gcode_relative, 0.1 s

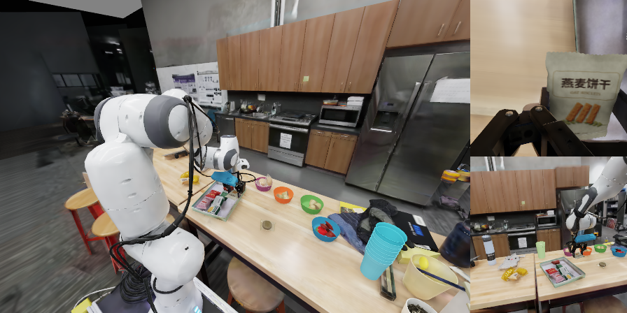R 459 64 119, 2 -2 -100, 3 100 -2, 60. Camera -127 -335 701, 75 49 -44, 52 -85 -5

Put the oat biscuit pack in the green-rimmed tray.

G91 G1 X6.7 Y12.5 Z0.1 A0.1 B-0.1 C0.5 S20.4
